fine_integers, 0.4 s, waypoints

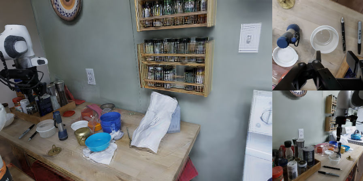R 324 265 208, 1 6 -100, -35 93 6, 50. Camera -84 -610 516, 77 54 -34, 54 -84 -9
32368,26451,20763,-5552,30739,975,5003

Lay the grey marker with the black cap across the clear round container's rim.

31479,34305,18259,-6724,30645,576,5079
